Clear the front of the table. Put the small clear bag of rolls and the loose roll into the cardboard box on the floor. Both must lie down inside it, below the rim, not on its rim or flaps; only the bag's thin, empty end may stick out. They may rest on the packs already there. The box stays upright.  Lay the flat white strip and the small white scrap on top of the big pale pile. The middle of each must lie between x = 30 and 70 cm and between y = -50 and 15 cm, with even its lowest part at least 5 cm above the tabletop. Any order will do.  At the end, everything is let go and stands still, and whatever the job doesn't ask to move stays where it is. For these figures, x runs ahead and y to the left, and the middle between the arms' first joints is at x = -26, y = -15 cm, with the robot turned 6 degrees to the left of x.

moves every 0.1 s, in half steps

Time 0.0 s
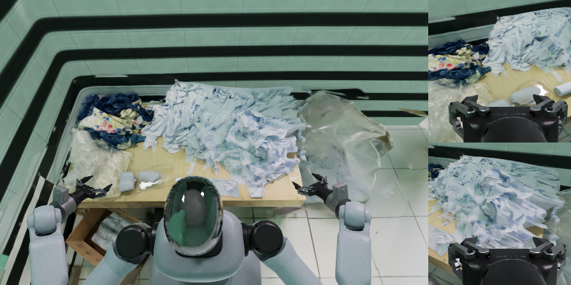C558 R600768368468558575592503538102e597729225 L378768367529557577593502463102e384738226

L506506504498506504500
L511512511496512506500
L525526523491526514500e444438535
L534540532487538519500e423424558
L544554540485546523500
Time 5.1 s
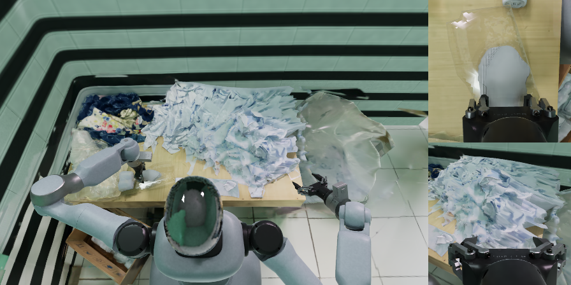C558 R600768368468558575592503538102e597729225 L406821392501600498501498400056e358714322

L486404495504504500490
L473414479506506500490
L449450445508514500490
L434480420510524503490e471514366
L423502396508526502490e478538339
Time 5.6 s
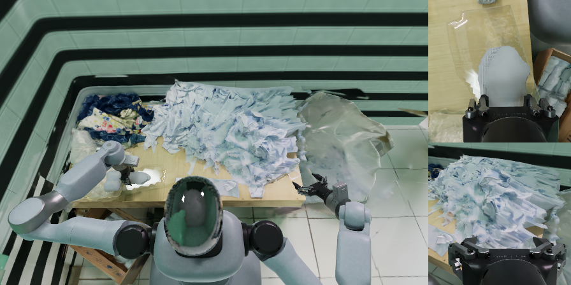C558 R600768368468558575592503538102e597729225 L394807379501600503488503401056e353714299

L424506392508526500490
L418508392508524500490
L417508394510526503490
L418508392510526503490e555550327
L418506392508524502490e568528341
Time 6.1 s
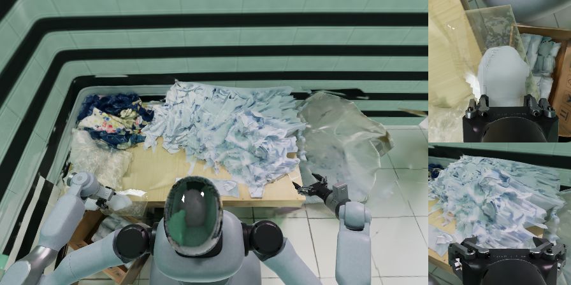C558 R600768368468558575592503538102e597729225 L374810351502599510463510408056e359726256

L415518395508524502490
L413528395510524505490
L423560404506520502490e561482413
L434586416502518502490e537476450
L457618438494512502490
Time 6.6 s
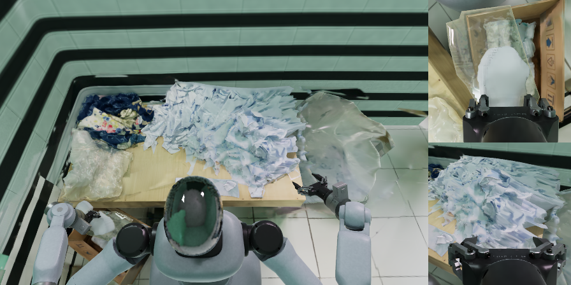C558 R600768368468558575592503538102e597729225 L355824330502599516444514419056e373725234

L478636461490504501490
L497640488492504500490e449492563
L500640492492504500490e435480585
L495642482486504503490
L493646480484502503490
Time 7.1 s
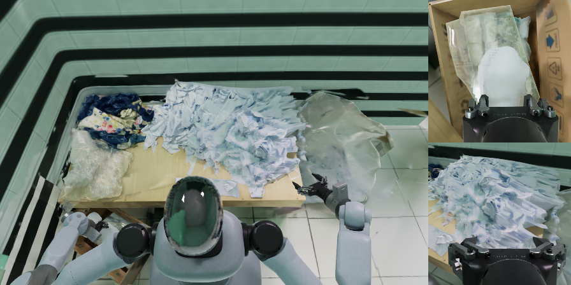C558 R600768368468558575592503538102e597729225 L355859327502600509441509419056e362726250

L495636490486502503490
L499618488486502501490e455512638
L493576490490502501490e477516587
L484556491492502504490
L492560498
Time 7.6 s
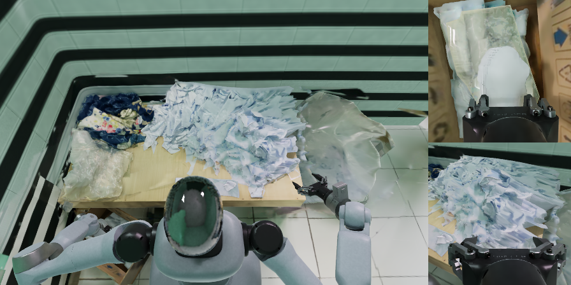C558 R600768368468558575592503538102e597729225 L354882326501600500440501420056e355733271

L498554504
L498542504498498500490
L494530504
L496526506
L496516502
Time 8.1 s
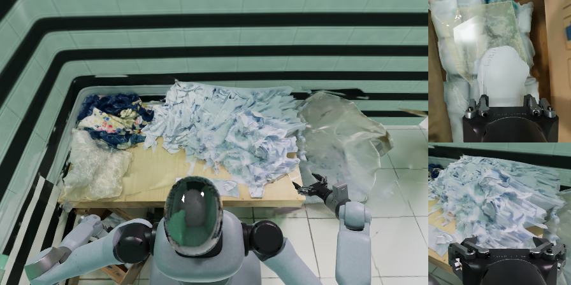C558 R600768368468558575592503538102e597729225 L354890326502600499441500419056e359745269

L498508500
L498504498
L498504496
L498504496
L498504498
L498504498
L498504496
L498502496500502502525
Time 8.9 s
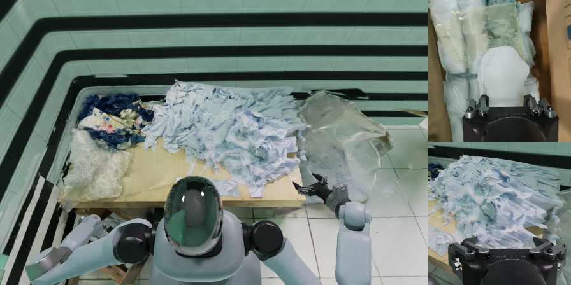C558 R600768368468558575592503538102e597729225 L354891327502600499441500419057e359746269

L498502498500502502525
L498502498500502502521
L500500500500500500506
hold
hold
L500486502
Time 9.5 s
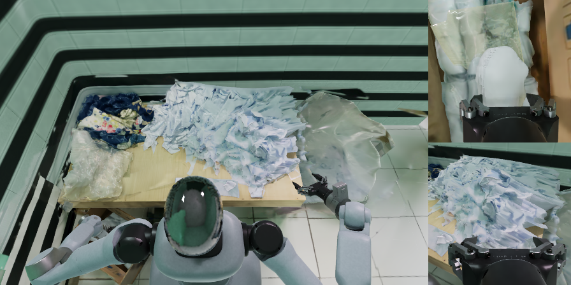C558 R600768368468558575592503538102e597729225 L354891326501600499441500420080e358744270

L500474502
L500440504
L502414502
L507400510500496498500
L520428507
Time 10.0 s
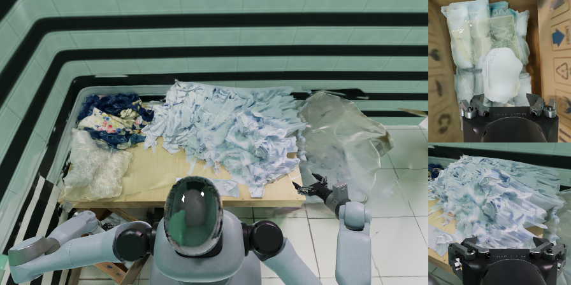C558 R600768368468558575592503538102e597729225 L354874327501600499443500418080e354726273

L532414510496492494500e513484435
L545388518497482488500
L546370542501478486500
L552370549501478486500
L554370547501476486500
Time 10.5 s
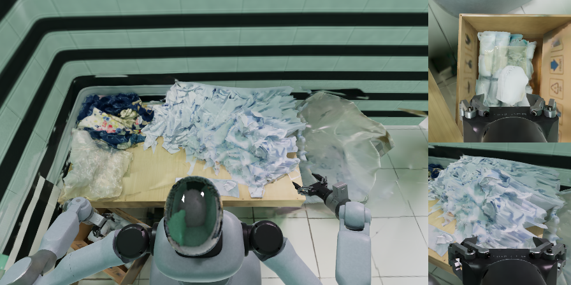C558 R600768368468558575592503538102e597729225 L365846331512599495458501409080e358725258

L564380549501476486500
L571386554499476486500
L587404561499480488500e486486529
L595418569500486492500e480478547
L609440566498490492500
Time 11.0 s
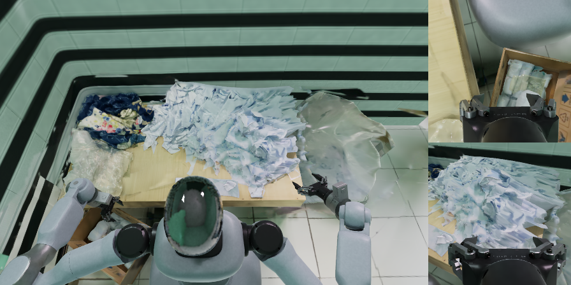C558 R600768368468558575592503538102e597729225 L382823343523597496476502403080e357724260

L615458568498492492500
L619474570500494494500
L621482568498494494500
L621486566496494494500
L619488568498494496500
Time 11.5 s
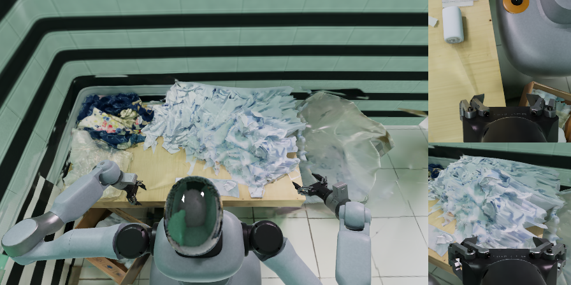C558 R600768368468558575592503538102e597729225 L415816364529596498487502401080e352717290

L617490566498492496500
L617490564496492494500
L615494566498492494500
L615494570498492496500
L601498559498494496500
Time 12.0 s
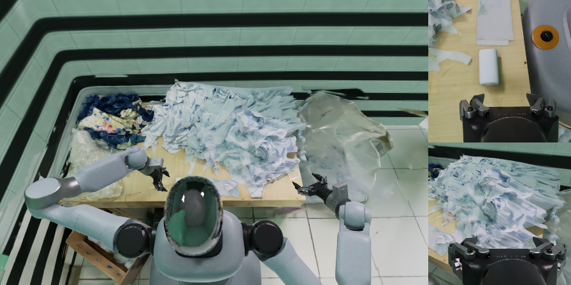C558 R600768368468558575592503538102e597729225 L442814379533594499494500400080e357711321

L587500555498494496500
L558502535498496498500
L537500524500498498500
L517498511
L508498502e506492508
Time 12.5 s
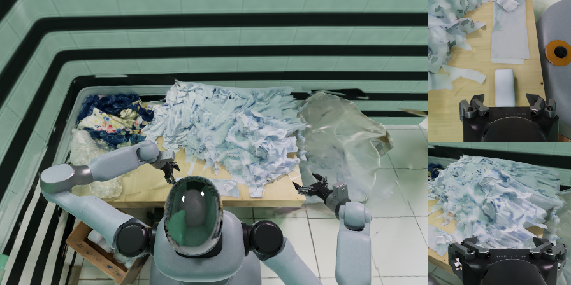C558 R600768368468558575592503538102e597729225 L455814387535594500497501400080e364711335

L504498500e504490504
hold
hold
hold
L506508498
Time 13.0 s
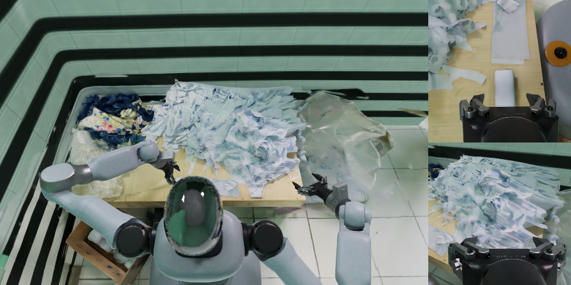C558 R600768368468558575592503538102e597729225 L456814387535594499497500400080e364710335

L508516500
L514536497498498500500
L520552497
L518554493e522502533
L516550495e522496533
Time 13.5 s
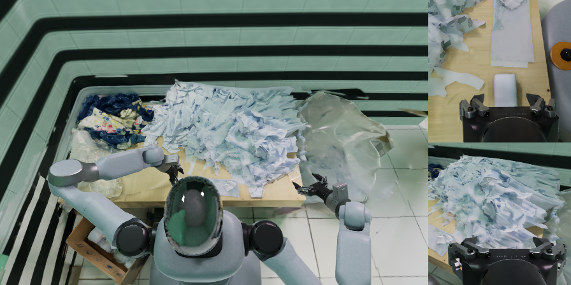C558 R600768368468558575592503538102e597729225 L460823388536593500498500400080e368712341

L508536498
L504526498
L502514498
L500506498e506492506
Le504490504
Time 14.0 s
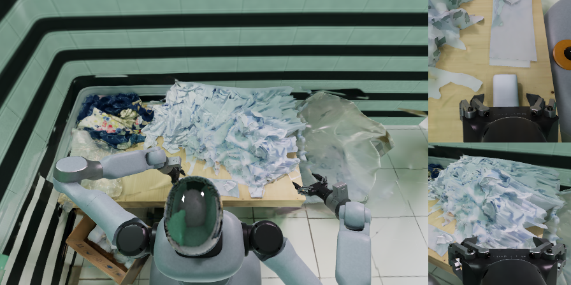C558 R600768368468558575592503538102e597729225 L461828387536593499498500400080e370713344

hold
L500500500500498500460
L500500500500498500460
L500500498500498500460
L500500498500500500472
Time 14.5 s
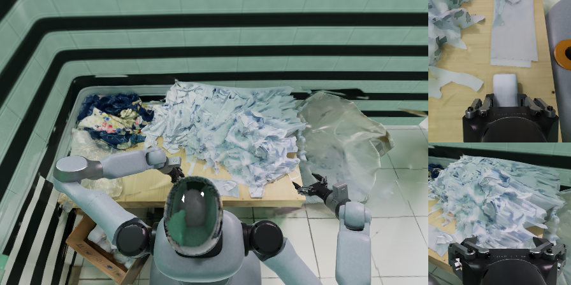C558 R600768368468558575592503538102e597729225 L461828388535594500499500400040e370712344

L500500498500500500482
L500500500500500500484
L500500500500500500484
L500500500500500500484
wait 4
L500486500
L498474500
L492446494
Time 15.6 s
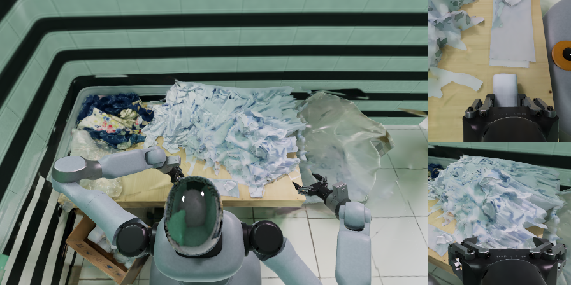C558 R600768368468558575592503538102e597729225 L461824387535594499499499400039e369710342

L487424487e482450467
L462434466504506498490e467450440
L435460445504512500490
L410490419504514500490
L405500411504516498490
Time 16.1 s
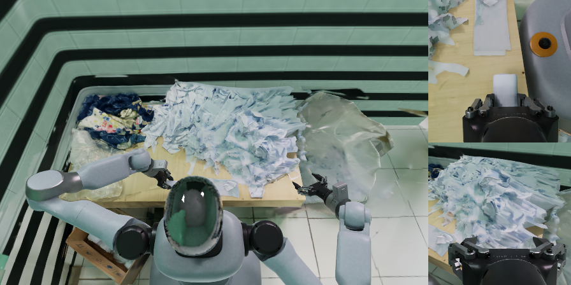C558 R600768368468558575592503538102e597729225 L448814377536593499492502400039e360704325

L401506401502516498490
L403506405504516498490
L405504407504516498490
L407504409504514498490
L406504413506514498490
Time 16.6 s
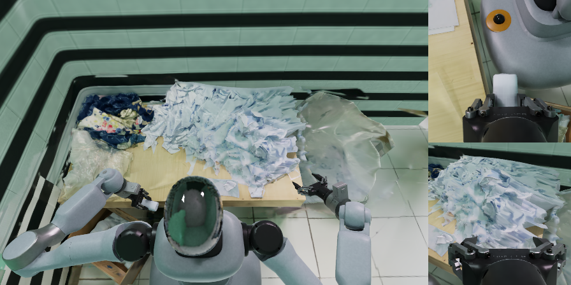C558 R600768368468558575592503538102e597729225 L420816348536593495474504403039e354725275

L402504417508514498490
L398506417506512498490
L392510414504512500490e554486385
L394532418506514502490e538456416
L398554419504514502490
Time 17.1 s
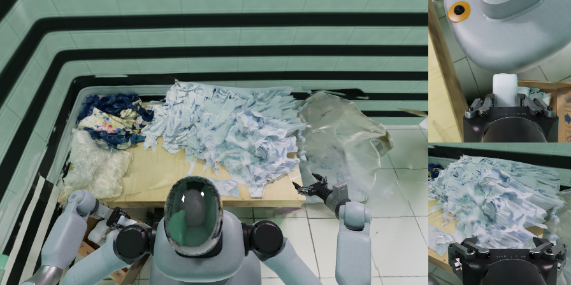C558 R600768368468558575592503538102e597729225 L398819329537593495461511409039e366732244

L427590438500508502490
L454616466498502502490e485482517
L485632483498504498490e465486550
L491640485496506500490
L496642494
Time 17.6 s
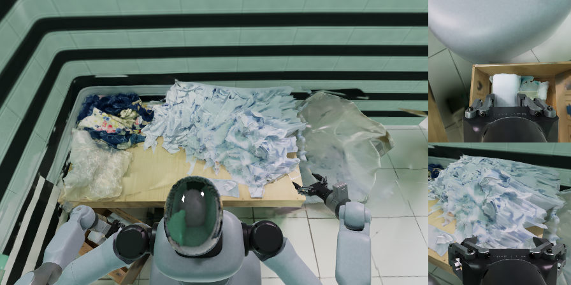C558 R600768368468558575592503538102e597729225 L388851323537593495456513411039e363732250

L496642502
L494636504e462522610
L492630504e484552585
L486602501
L496580504
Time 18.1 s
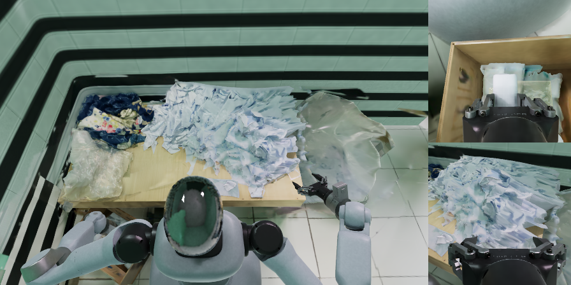C558 R600768368468558575592503538102e597729225 L389880324537593493455511411039e359743268

L496554508
L494542506
L494534504e505520514
L494530502e501514518
L492516500
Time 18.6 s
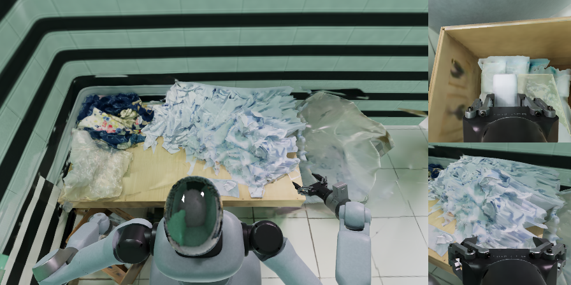C558 R600768368468558575592503538102e597729225 L389889325537593493456512411039e361752269

L492506500
L494502498
L494502498
L494502498
L494502498
L496502498
hold
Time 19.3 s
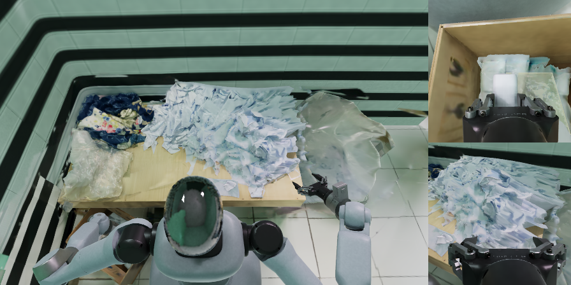C558 R600768368468558575592503538102e597729225 L388890326537593493455512411039e361752270

L498500498500500500520
L498500500500500500520
L498500500500500500516
L500498500500500500505e496492506
Le496492506
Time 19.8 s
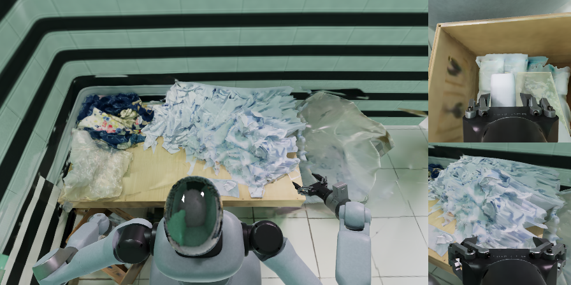C558 R600768368468558575592503538102e597729225 L387890325536593493455511411057e361752270

hold
L506498504
L504498504
hold
hold
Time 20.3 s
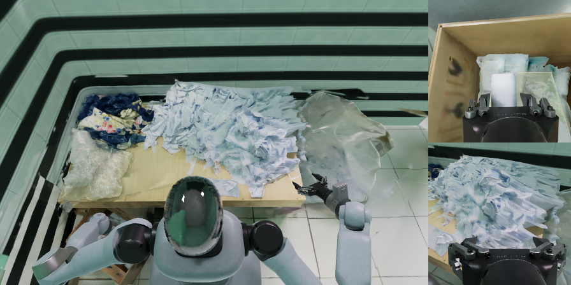C558 R600768368468558575592503538102e597729225 L388890325537593493455511411058e361752270

R490506501500494498466 L500486500
R482512505498488494466 L500472500
R457528510497472488475e539456528 L498438500
R439540515495460484492e556448545 L500410502
R425556512491452480500 L500382502
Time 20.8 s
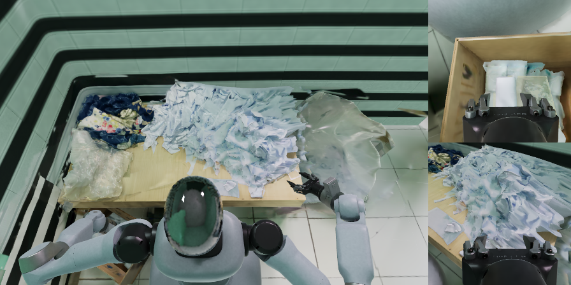C558 R590774370458563566582494558069e606723233 L387875326537593495457512410058e356733277

R421556516493448478500 L504366496e479234749
R417554518493446478500 L507360488498508502500e530240770
R417554518493446478500 L486348465494506506500e572270698
R415556518493448478500 L480346465492502506500e587312601
R411558519493448480500 L495356480
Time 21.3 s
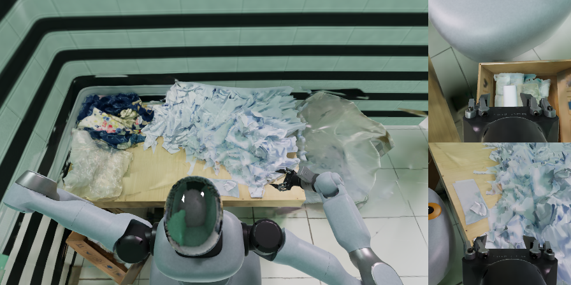C558 R570787375448576539544484588069e622718258 L388840326537593494455512412058e364681317

R405560519493446480500e549498641 L501376490
R405562519493446478500e540498654 L500392494
R407556521493446478500 L502426496
R411554521493446478500 L500454500
R419554520493446476500 L502480498
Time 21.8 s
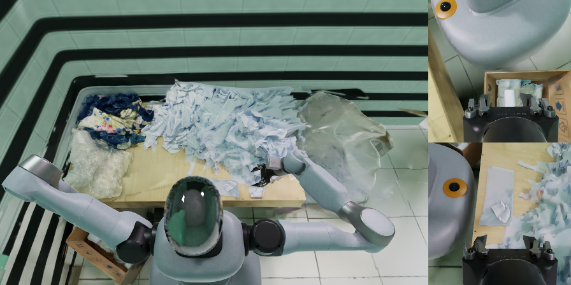C558 R548802380453588510494485599069e628716297 L388820326536593493455511412058e377661318

R423552516493446476500 L500494500
R427548516495446478500
R431546516495448478500
R439542515493452478500e432480647
R443538515495454480500e423478634
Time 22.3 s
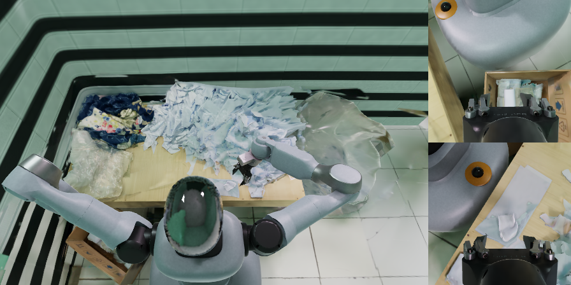C558 R531813384472595488449496586069e617714335 L388819326536593493455511412058e378661318

R463528514497468484500
R475520511499480490500
R492510508498492496500
R498504502
hold
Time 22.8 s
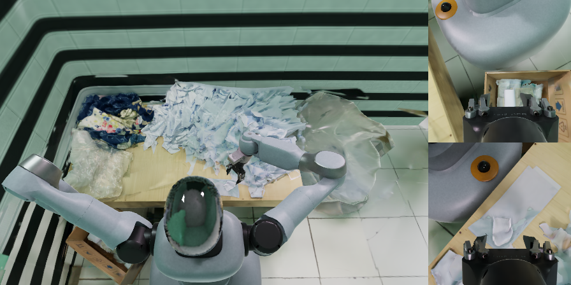C558 R526816386480597484438500579069e609712347 L388819326537593493455511411058e378661318

hold
hold
R496514496
R494526492
R491544485
R487556483
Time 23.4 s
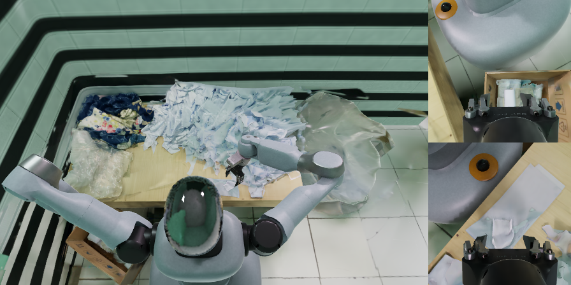C558 R525822385479597484438500579069e608714349 L388819326537593493455511411058e378661318

R487552483e483504519
R493540488e483496519
R500518498
R500504502
hold
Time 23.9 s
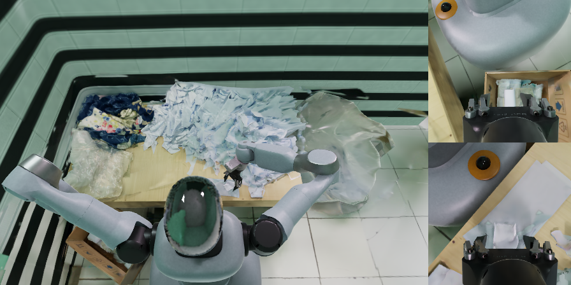C558 R523829382480596483438501579069e606715351 L388819326537593493455511411058e378661318

hold
R500498502502498500460
R500498502502498500460
R502500500500500500460
R502502496500500500478
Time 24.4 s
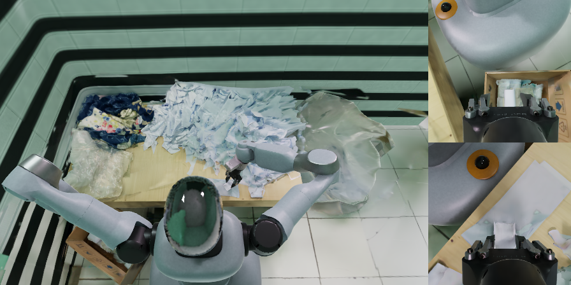C558 R523828383480597484438500578037e606714351 L388819326537593493455511411058e378661318

R500502496500500500482
R500502498500500500482
R500502498500500500482
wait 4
R500488498
R500478498
R504446508
R505418520
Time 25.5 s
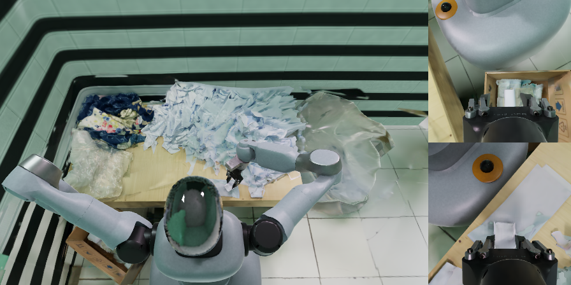C558 R524823382480596482438502578037e608712349 L388819326537593493455511411058e378661318

R516398547501520510490
R529392564501540520490
R552400585501552522490
R555406593499552524490
R559412597499552524490
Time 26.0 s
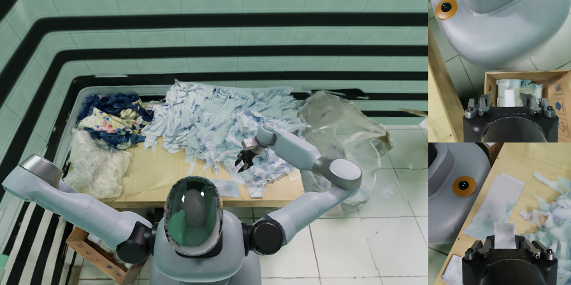C558 R533800396459591490470497595037e617709335 L388819326537593493455511411058e378661318

R565412600499554524490
R567418602499554522490
R571424604499554518490
R575434606500550506490
R578440610498548496490
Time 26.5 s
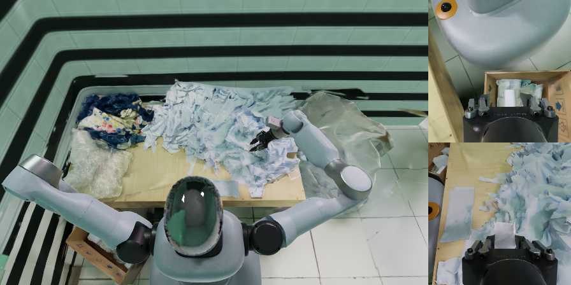C558 R548785416447584507512500599037e621709328 L388819326537593493455511411058e378661318

R572444612498544492490
R572448614499542490490
R569460606498536492490
R563466597500530494490
R550488573500522496490e472476537
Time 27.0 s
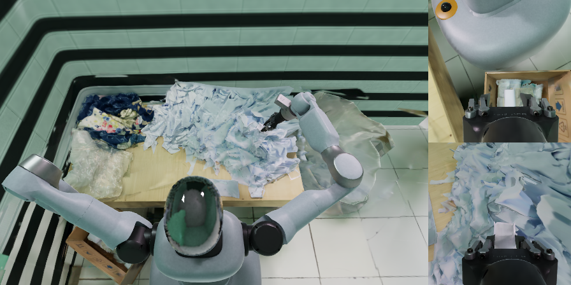C558 R567776443459589521546501589037e615704338 L388819326537593493455511411058e378661318

R535506554500516498490e476480529
R525522529500508496490
R511524515
R502522506
R500520504
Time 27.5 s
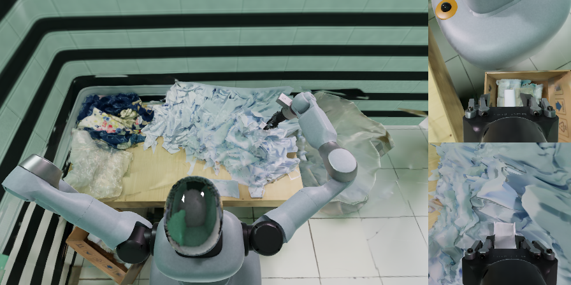C558 R571782448461589522551500586037e612703342 L388819326537593493455511411058e378661318

R498508506
R498498506
R498492506
R498492506
R498492506
R498492506
R498492504
R498494504
R498496502
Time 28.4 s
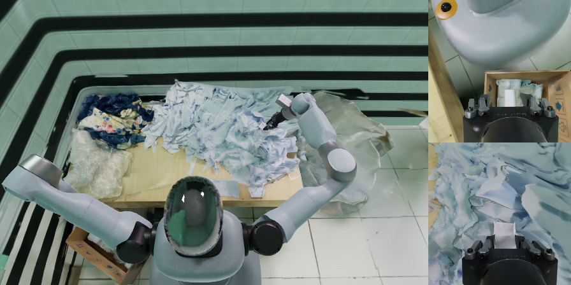C558 R571783448461589523551500586037e612704342 L388819326537593493455511411058e378661318

hold
R500498500500500500522
R500498500500500500522
R500498500500500500518
R500500500500500500506
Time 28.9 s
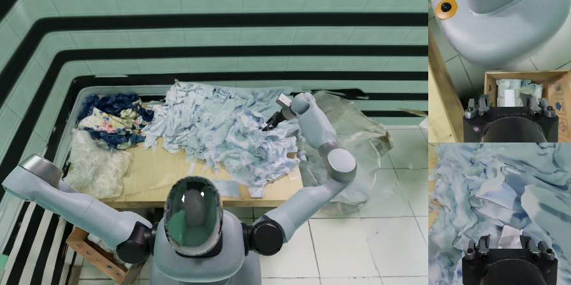C558 R571783448461589523551500586056e612704342 L388819326537593493455511411058e378661318

hold
hold
hold
R502488498
R502474498
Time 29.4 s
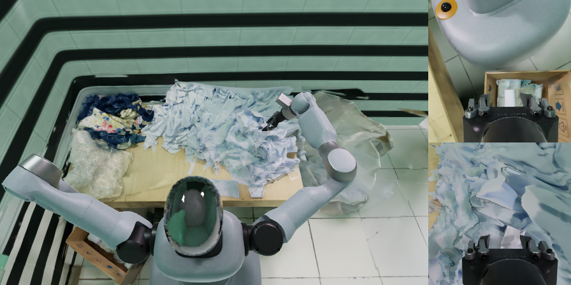C558 R570782448461589523551500586057e612703342 L388819326537593493455511411058e378661318

R500452492
R497438484
R478458465502492502500
R459486450502486504500e516482469
R438526427500480504500e520492465
